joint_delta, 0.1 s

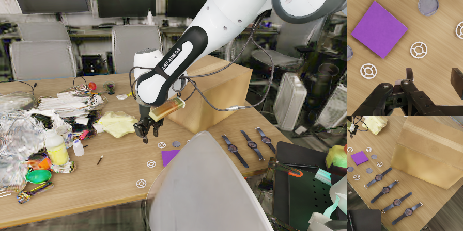R joints 1 46 -4 -97 4 143 12, 664 -22 150, 0 4 -100, 26 96 3, 48. Camera 309 544 700, 35 -76 -55, -90 -43 3

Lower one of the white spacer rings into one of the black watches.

R509525488524491500515501
